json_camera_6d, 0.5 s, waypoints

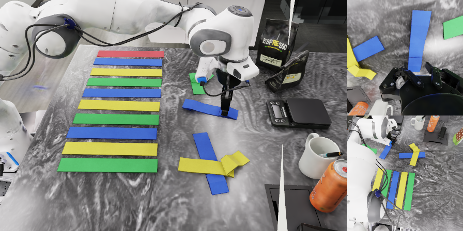R 180 -30 1011, 1 72 69, 24 -68 70, 67. Camera 711, 1 -72 -70
{"arm": {"position": [0.180, -0.030, 1.011], "rotation": [-0.972, -0.153, 0.179, 0.235, -0.675, 0.699], "gripper": 0.067}}

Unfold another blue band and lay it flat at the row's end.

{"arm": {"position": [0.178, -0.019, 1.024], "rotation": [-0.964, -0.177, 0.196, 0.264, -0.668, 0.696], "gripper": 0.067}}
